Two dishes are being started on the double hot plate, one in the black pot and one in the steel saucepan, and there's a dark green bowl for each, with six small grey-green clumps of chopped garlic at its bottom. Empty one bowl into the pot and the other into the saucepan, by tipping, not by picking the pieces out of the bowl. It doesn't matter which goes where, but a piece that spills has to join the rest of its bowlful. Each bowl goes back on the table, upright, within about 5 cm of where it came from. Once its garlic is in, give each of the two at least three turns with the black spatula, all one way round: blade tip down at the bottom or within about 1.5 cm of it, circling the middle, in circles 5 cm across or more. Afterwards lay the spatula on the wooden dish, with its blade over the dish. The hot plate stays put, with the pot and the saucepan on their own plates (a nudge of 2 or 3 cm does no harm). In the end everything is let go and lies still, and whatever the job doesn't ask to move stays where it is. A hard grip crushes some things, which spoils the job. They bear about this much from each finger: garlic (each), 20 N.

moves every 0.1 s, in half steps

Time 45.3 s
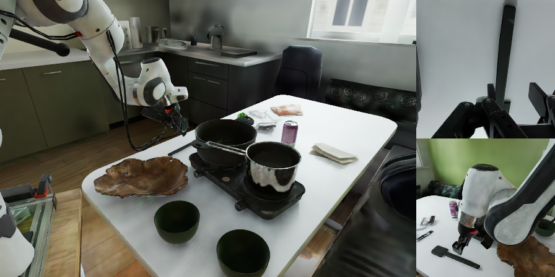C527 R466620501522594526424500565046e405493404

R499500496
R499500498
hold
hold
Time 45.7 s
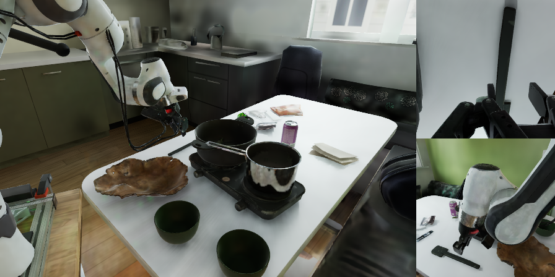C527 R466620500522594525424500565046e405493404

hold
R504516505
R505532509
R509572516
R513608521
R517614526
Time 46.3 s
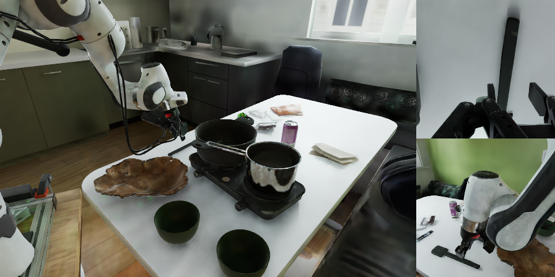C527 R465627499521595523424501565046e406496406

R521606533506500498500
R522580535508502498500
R521554533508502499500
R520532531508502499500
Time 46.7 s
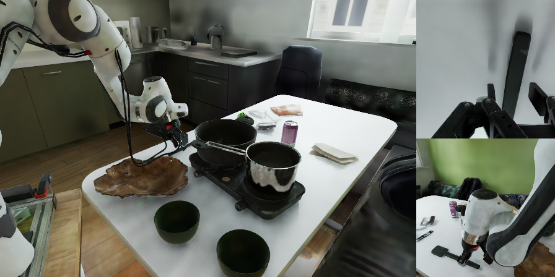C527 R465638499521595523423502564046e407503410

R518518530508502499500
R517512528508502499500
R515512527508502498500
R514514523508502498500
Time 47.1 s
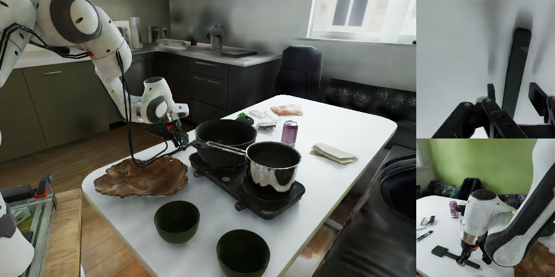C527 R466638500521595524424501564046e408504411

R514514523506502498500
R512516519
R509512514
R507508508
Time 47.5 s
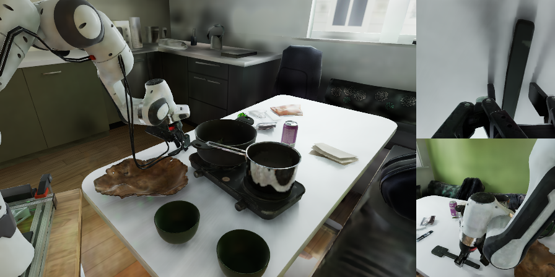C527 R467640503523594525424501565046e409507412

R502502506
hold
R497502497
R496502495
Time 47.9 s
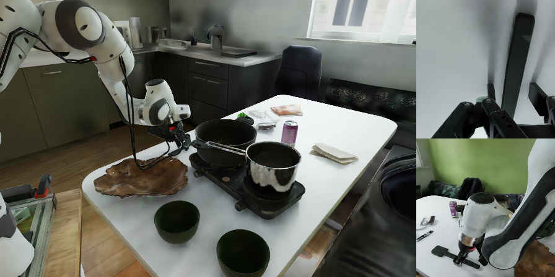C527 R468640504523594526424500565046e409508412

R496502495
R496500495
R496500495
R496500495
R496500495
R496500495
R496500495
R496500495
R496500495
R496500495
R496500495
R496500495
R496500495
R496500495
R496500495500498500460
R496500495500498500460
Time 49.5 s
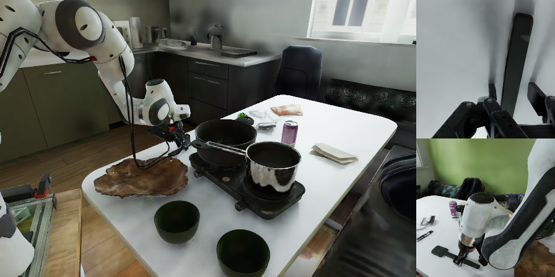C527 R467640504522594526424500565039e409507412

R498502494500500500460
R503504491498500501466
R504504492500500500475
R500500500
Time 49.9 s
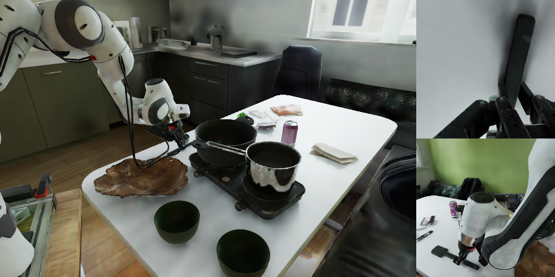C527 R467640504522594526424500565021e409507412

hold
hold
R500500500500500500514
R500494500500500500479
R500488500500500500479
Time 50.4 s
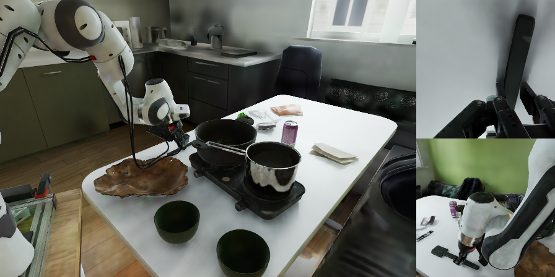C527 R467640504522594526424500565023e409507412

R502466499498496501475
R505444496498490501479
R512406492493474504479
R519370488490458507479
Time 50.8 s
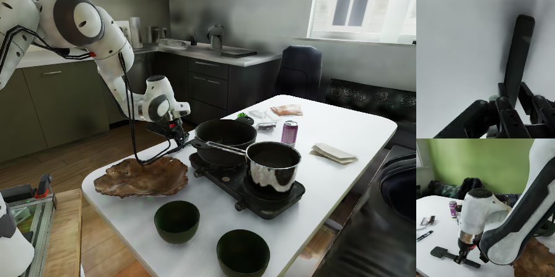C527 R466636503518595524420500559021e410504409

R533342479484440509490
R543326471480428510490
R553328468475420506490
R557338469473416502490
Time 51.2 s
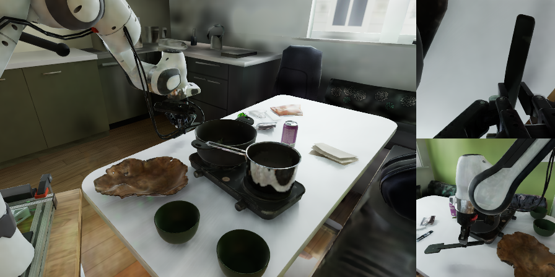C527 R469614497502599516404498527021e417493397

R560354472470414499490
R562366476469414495490
R568372476467414489490
R576374476466416486490
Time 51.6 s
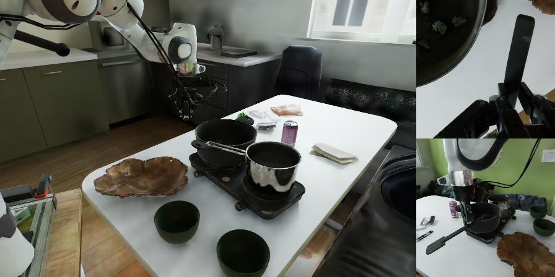C527 R474595490498600498402498482021e418490393

R583372471464420480490
R589370470465422476490
R598368465463428470490
R600366460461432464490
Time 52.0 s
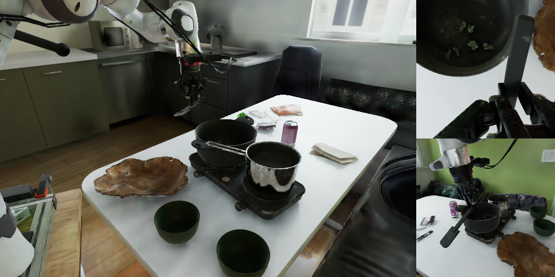C527 R484578482511597480417498444021e417489393

R606364451461438458490
R610362444461444451490
R617370433458452442490
R619378424458456436490
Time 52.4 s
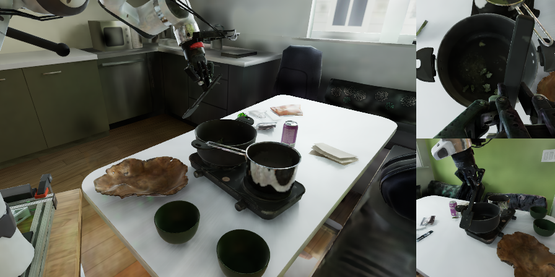C527 R498561473539586467437499423021e414486392

R617402414457462430490
R615420413458466427490
R605440422465468429490
R594454432472472433490
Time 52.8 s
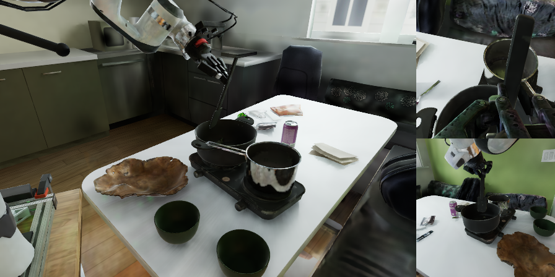C527 R515552460569558457449496414021e410481389

R567466453483478447490
R545472471494482460490
R525472492502488474490
R513470506507490483490
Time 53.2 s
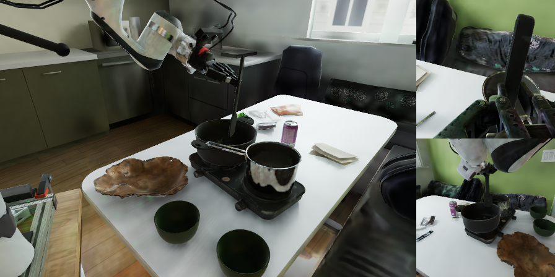C527 R521551452580542456454495412021e409480387

R509470516508492487490
R508470518511492488490
R510474518511492488490
R512476517510492491490
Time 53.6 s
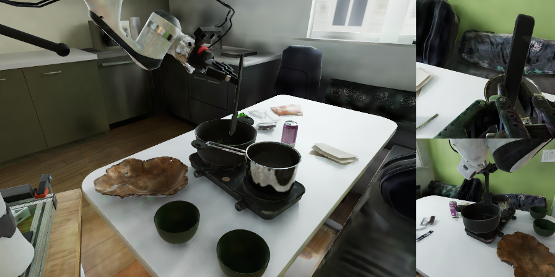C527 R521550453581540458455497411021e408479386

R511480513508494493490
R505488509505496496490
R502494506
hold
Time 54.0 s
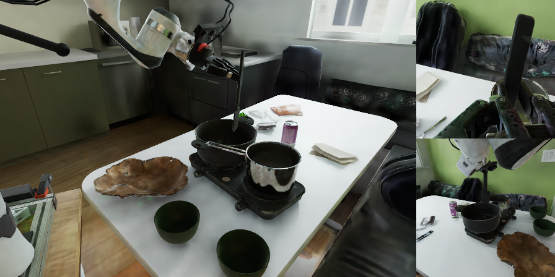C527 R522547455583539461457501410021e407478385

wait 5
R502506499
R504512499
R505532494
R506552492
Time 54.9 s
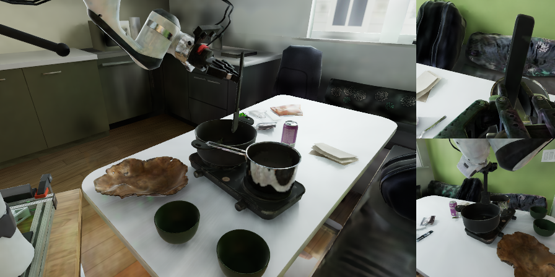C527 R522549454583539461457501410021e408478386

R506588487
R510616484
R510618486
R511608488
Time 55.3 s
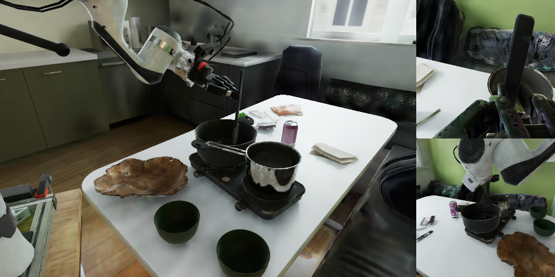C527 R522564451583539461457500409021e410481388

R511582494
R510562499
R509540501
R509528503
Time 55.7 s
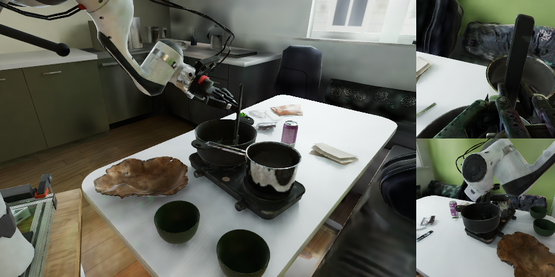C527 R522573450583539461457500410021e411484391

R509518503
R509512503
R509508503
R509506503
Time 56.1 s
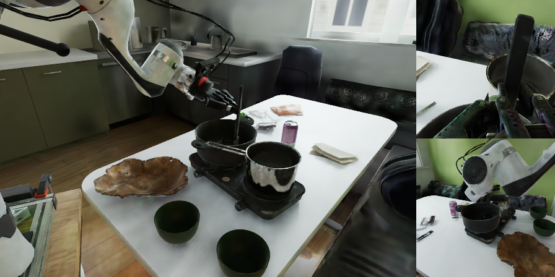C527 R523574450583539461457500410021e412484391

R508506504
R508504504
R504502507
R502500508
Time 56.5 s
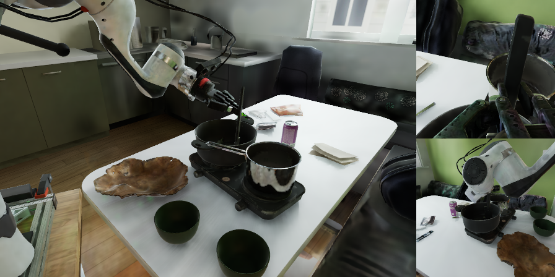C527 R523575450583539461457501410021e412485391

R502500506
hold
hold
hold
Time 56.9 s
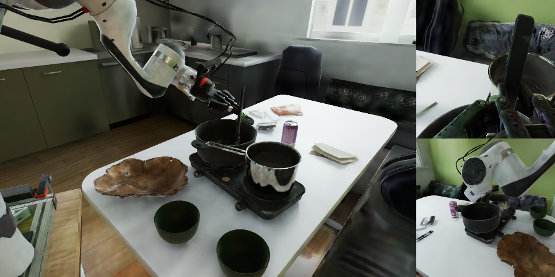C527 R524575451583540461457501410021e413485392

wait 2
R521500525
R542502552
R534502598
R516504636
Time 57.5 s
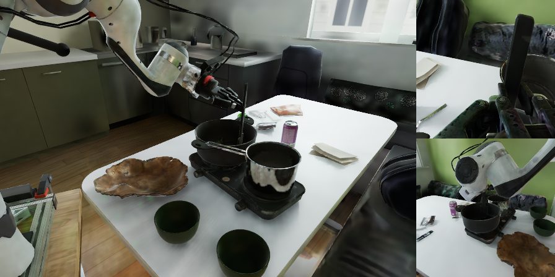C527 R528574459584539463459503409021e414489395

R465506633
R420506618496504501490
R387504567496506501490
R372500520496504501490
